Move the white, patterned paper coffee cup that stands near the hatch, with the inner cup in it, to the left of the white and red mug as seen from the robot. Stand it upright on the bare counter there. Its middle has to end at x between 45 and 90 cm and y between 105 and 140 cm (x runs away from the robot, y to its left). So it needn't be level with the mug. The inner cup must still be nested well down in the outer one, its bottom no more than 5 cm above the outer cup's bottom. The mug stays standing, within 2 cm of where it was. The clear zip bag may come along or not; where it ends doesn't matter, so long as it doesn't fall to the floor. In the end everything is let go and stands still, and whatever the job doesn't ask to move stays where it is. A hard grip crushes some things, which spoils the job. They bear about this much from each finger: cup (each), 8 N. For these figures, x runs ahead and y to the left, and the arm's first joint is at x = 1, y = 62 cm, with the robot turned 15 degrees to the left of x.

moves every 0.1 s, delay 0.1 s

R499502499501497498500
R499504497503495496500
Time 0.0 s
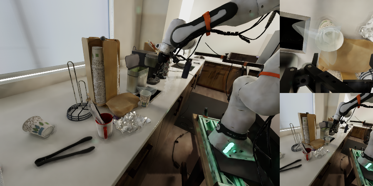C529 R529569429477597502463494407088e633466359

R498508494506489492500
R496512492509484488500
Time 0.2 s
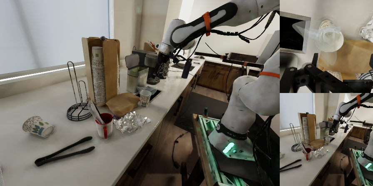C529 R529570429479598503465495406088e633466359

R495516489512478483500
R494519487514474479500
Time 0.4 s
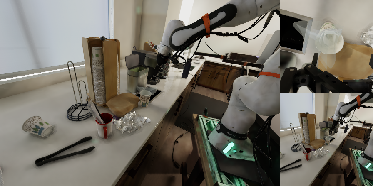C529 R529572427484598507473502404088e631466359

R492520487515472477500
R491520489516471476500
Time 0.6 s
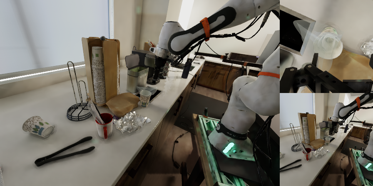C529 R528575424493599513486511402088e628466359

R490520491516471476500
R490519492517471476500
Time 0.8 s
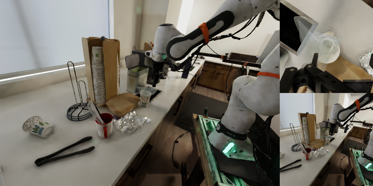C529 R528578422499598518499518402088e625466359

R489519493517471476500
R489519493517471476500
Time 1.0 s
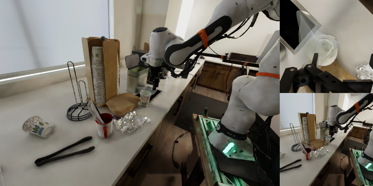C529 R527582420509595530521527406088e620466360

R488519493517471476500
R488519494517471476500
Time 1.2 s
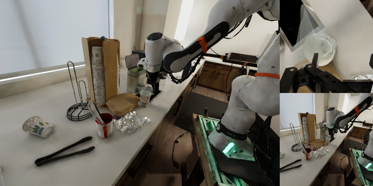C529 R526586418514591540539532413088e615467360

R487519495518471476500
R487519495518471476500
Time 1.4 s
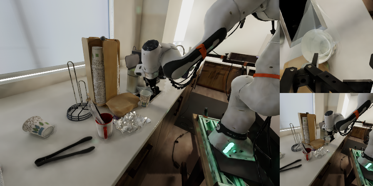C529 R525590416518585550555534424088e610468360

R487520496518471476500
R486520496518471476500
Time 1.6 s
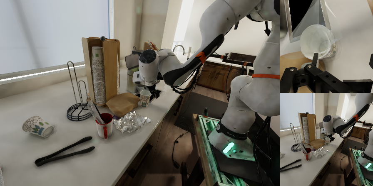C529 R524592415519579558566533433088e606468360

R486521498518471476500
R486522500518471476500
